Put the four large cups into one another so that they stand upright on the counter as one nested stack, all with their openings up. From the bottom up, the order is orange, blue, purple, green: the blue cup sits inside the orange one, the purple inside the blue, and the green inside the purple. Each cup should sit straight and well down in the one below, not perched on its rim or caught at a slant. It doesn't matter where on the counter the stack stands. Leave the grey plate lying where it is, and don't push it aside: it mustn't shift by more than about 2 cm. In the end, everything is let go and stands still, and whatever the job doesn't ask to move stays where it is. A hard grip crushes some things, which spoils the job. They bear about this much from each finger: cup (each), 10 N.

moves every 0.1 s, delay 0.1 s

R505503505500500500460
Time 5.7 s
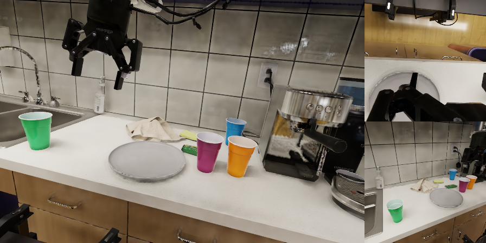C517 R451516346480598495403480513087e431414240

R510507509500500500460
R525516524500498498460
R539524536500496497460
R555531550499493495460
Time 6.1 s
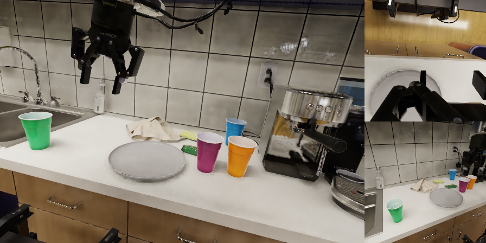C517 R455519350481598497403481513057e432412247

R565537559498490494460
R571539566498488492460
R574540569498486490468
R575537571498484488477
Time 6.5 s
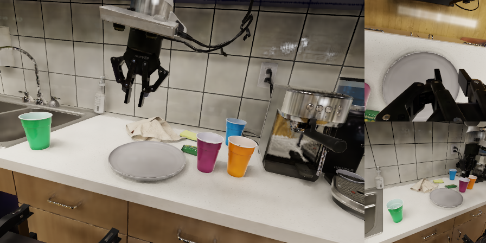C517 R472529365488599497401488504020e437410269

R575534571499483487486
R575530572500482487495
R575527572501481487500
R577524572501481486500
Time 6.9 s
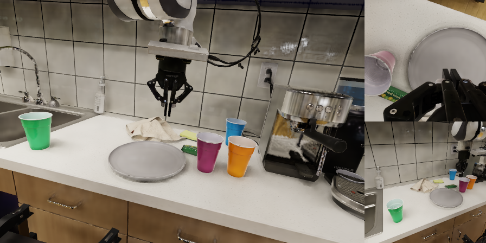C517 R492538385500600498401500488006e443415293

R578522571502481486500
R579519572503481486500
R579517572503482487500
R580514573504482488500
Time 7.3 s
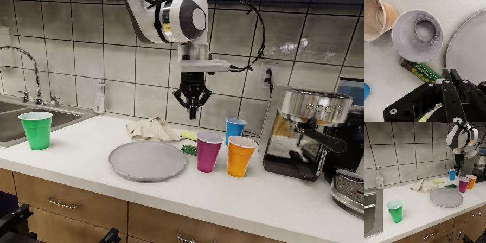C517 R513544404514599503405514471006e448425311

R579512574504482488500
R577509575505483489500
R575507575505485490500
R567505568504487493500
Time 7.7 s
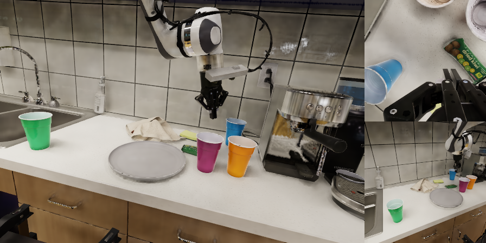C517 R534545422524597511413526458006e456438324

R559504562504489494500
R544503547502492497500
R532502536501494498500
R519501525501496500500
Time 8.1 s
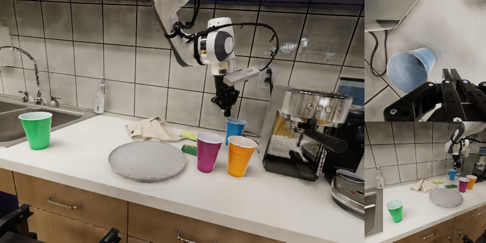C517 R548546435528595516419533452006e464451331

R510501517
R505501511
R502500507
R501500505
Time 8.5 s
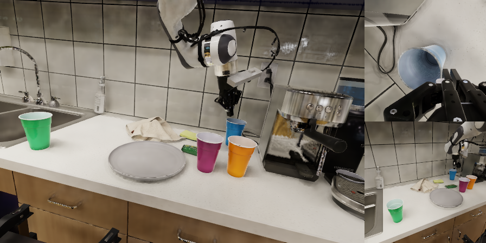C517 R550546438529594517420534451006e466456332

R501500504
R501501503
R501501502
hold
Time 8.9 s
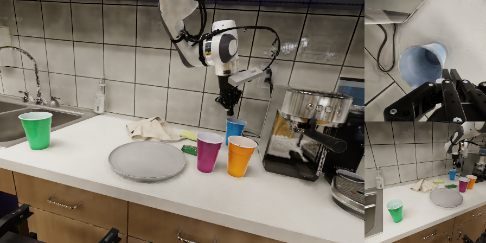C517 R551546439528595517420532450006e467457332

hold
hold
hold
hold
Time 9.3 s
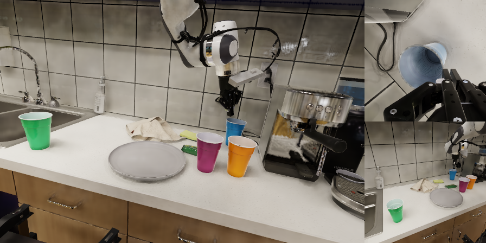C517 R551546440527595517420532450006e467458333

hold
R498503503500500500522
R497507508500500500522
R500520513500501500520
R503532516500501499511
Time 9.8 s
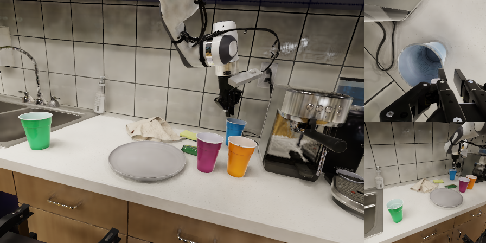C517 R550548441527595517420532449026e467460333

R507537516
R509537514
R510528512
R511519510
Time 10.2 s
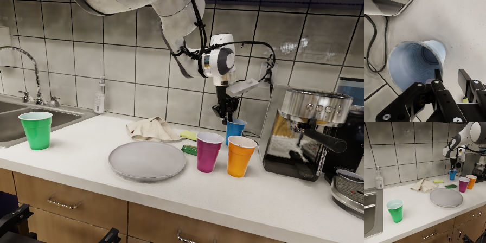C517 R551559444527595516420531448029e469468336

R508509508
R506503506
R503499504
R501498503
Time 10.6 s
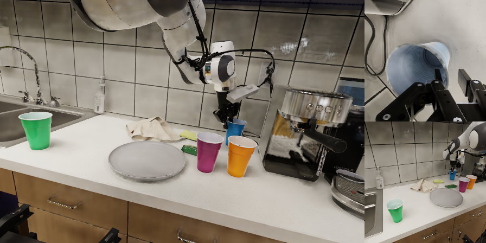C517 R552561445527595517421532448029e470473337

R501498502
hold
R500500501500502500478
R500501500500502500478
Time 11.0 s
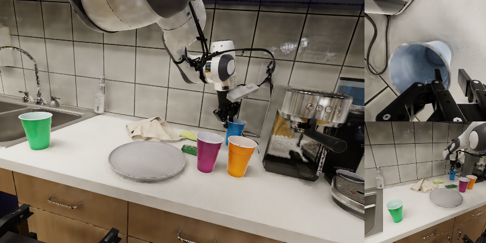C517 R553560445527595517420532449026e470474337

R500500500500501500480
R500500500500500500489
hold
hold
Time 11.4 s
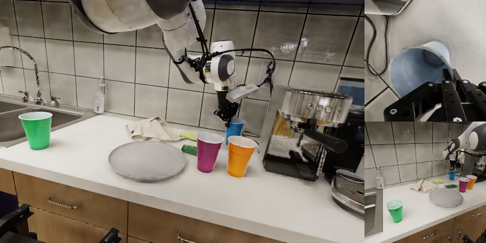C517 R552561446527595517420532450006e470474337

R501493499
R501488498
R501472489501499499500
R499458480502499499500
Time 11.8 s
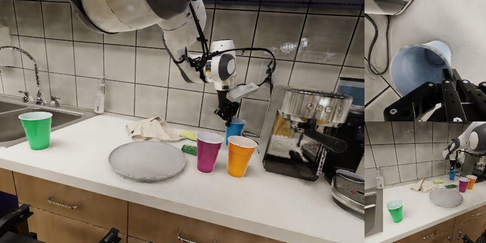C517 R553559446528594518420533451006e470471336

R496453469504498499500
R492453459505496499500
R488465458504495499500
R484477460503495500500
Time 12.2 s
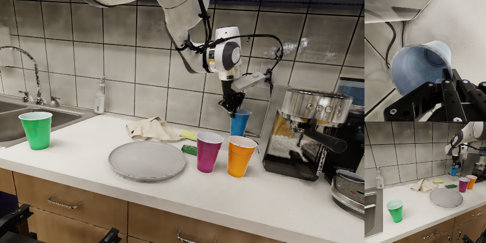C517 R556546441530592523420538453006e469461333

R483489469501495500500
R484496477500496501500
R486499483500496500500
R489498487500496500500
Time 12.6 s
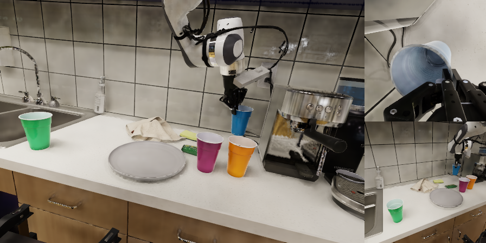C517 R554544436529592525420538453006e467451329

R492498489500496499500
R493497490500496499500
R493499489
R493504489
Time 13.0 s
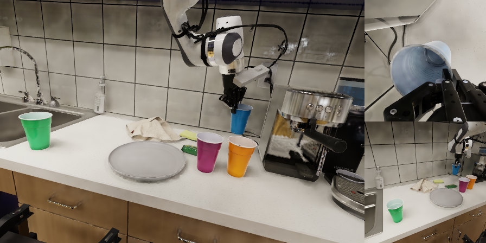C517 R553541436530592527422540451006e467449328

R494509490
R496510493
R498508497
R500505500
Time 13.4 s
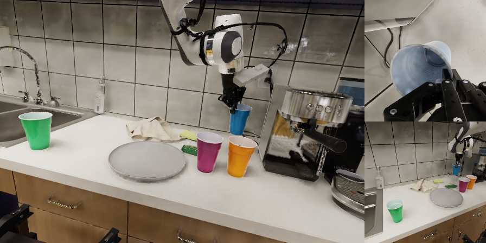C517 R551543433529592526422538450006e466447326

R501501502
R502499503
R502499503
R503499502
R503499502
R503499502
R503499502
R502500502
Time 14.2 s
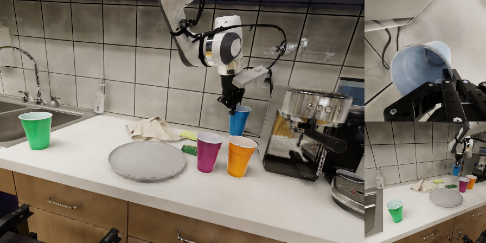C517 R551543433529592526422538450006e466447327

R502501501
R502502501
R502502501
R501502501
R501502501
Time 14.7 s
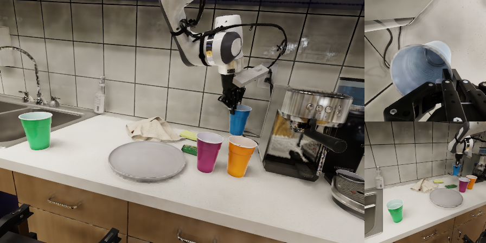C517 R552542434529592526423539450006e466447327

R500502501
hold
hold
hold
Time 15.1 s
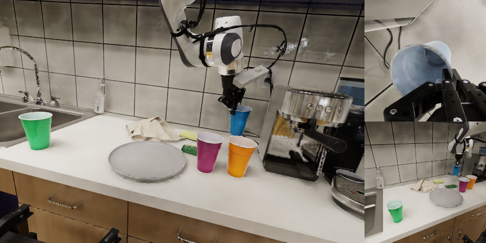C517 R552543434529592526423539450006e466448327

hold
hold
hold
hold
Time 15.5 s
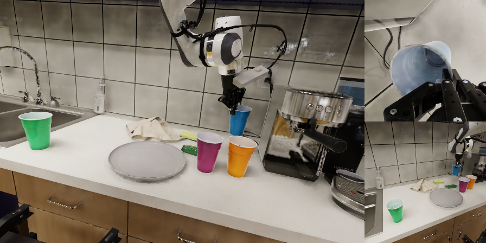C517 R552543434529592526422538450006e466447326

R499495493501500500500
R498491486502499500500
R494477468502496499500
R490464449502492499500
R484453427499488500500
R477447411496485501500
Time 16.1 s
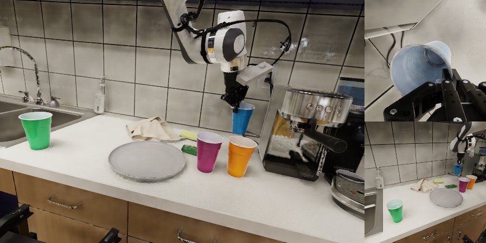C517 R554537426529592527425540448006e465440320

R469453402494484502500
R462463397493483503500
R460483405493486503500
R461498415495488502500
